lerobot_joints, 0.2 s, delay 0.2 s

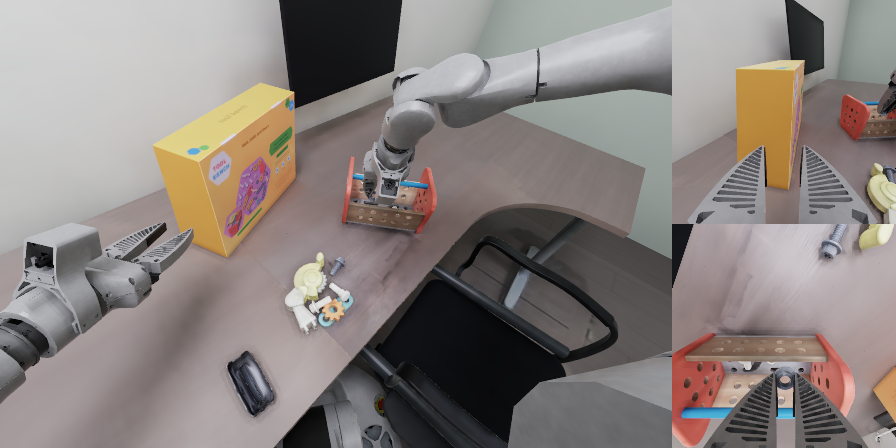R joints 67 -54 -135 -117 -25 3 58, 568 -241 144, 40 -12 -91, 29 96 0, 21. L joints 115 35 -31 -155 -42 22 -2, 417 211 216, 87 -34 -35, -37 -93 0, 46. Base. Head -12 48. Camera 48 11 625, 65 -19 -74, -19 -98 9
{"right_j1.pos": 66.7, "right_j2.pos": -53.7, "right_j3.pos": -134.9, "right_j4.pos": -116.9, "right_j5.pos": -25.4, "right_j6.pos": 2.7, "right_j7.pos": 58.4, "right_grip.pos": 18, "left_j1.pos": 114.7, "left_j2.pos": 35.4, "left_j3.pos": -30.8, "left_j4.pos": -154.5, "left_j5.pos": -41.9, "left_j6.pos": 22.3, "left_j7.pos": -1.5, "left_grip.pos": 39, "forward.pos": 0.0, "left.pos": 0.0, "turn_left.pos": 0.0, "pan.pos": -11.7, "tilt.pos": 48.3}

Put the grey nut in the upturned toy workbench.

{"right_j1.pos": 59.8, "right_j2.pos": -48.2, "right_j3.pos": -134.2, "right_j4.pos": -103.7, "right_j5.pos": -26.8, "right_j6.pos": 7.6, "right_j7.pos": 50.8, "right_grip.pos": 13, "left_j1.pos": 114.7, "left_j2.pos": 35.4, "left_j3.pos": -30.8, "left_j4.pos": -154.5, "left_j5.pos": -41.9, "left_j6.pos": 22.3, "left_j7.pos": -1.5, "left_grip.pos": 40, "forward.pos": 0.0, "left.pos": 0.0, "turn_left.pos": 0.0, "pan.pos": -11.6, "tilt.pos": 48.2}
